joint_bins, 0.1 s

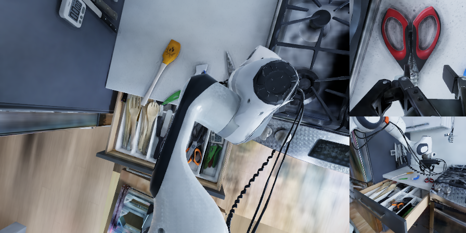R joints -12 32 4 -93 7 137 -44, 730 -96 64, 19 7 -98, -47 88 -3, 50. Camera 580 -33 663, -7 18 -98, 31 -93 -19

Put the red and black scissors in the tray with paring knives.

128 130 128 131 128 127 127 144
